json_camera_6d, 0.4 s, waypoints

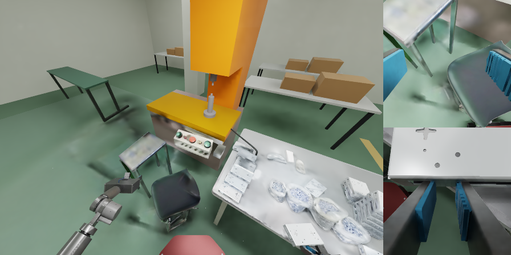R 528 560 560, -2 31 95, 100 -3 3, 19. L -367 318 776, 1 6 100, 100 2 -1, 74. Base. Head 0 39. Camera 857, 0 -77 -63
{"right": {"position": [0.528, 0.560, 0.560], "rotation": [-0.038, -0.952, 0.305, 0.999, -0.028, 0.035], "gripper": 0.019}, "left": {"position": [-0.367, 0.318, 0.776], "rotation": [0.025, -0.998, 0.061, 1.000, 0.025, -0.012], "gripper": 0.074}, "base": [0.000, 0.000, 0.000], "head": [0.000, 0.685]}

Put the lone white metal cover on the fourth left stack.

{"right": {"position": [0.522, 0.532, 0.556], "rotation": [-0.037, -0.953, 0.301, 0.999, -0.029, 0.033], "gripper": 0.000}, "left": {"position": [-0.367, 0.318, 0.776], "rotation": [0.026, -0.998, 0.062, 1.000, 0.025, -0.011], "gripper": 0.074}, "base": [0.000, 0.000, 0.000], "head": [0.000, 0.685]}
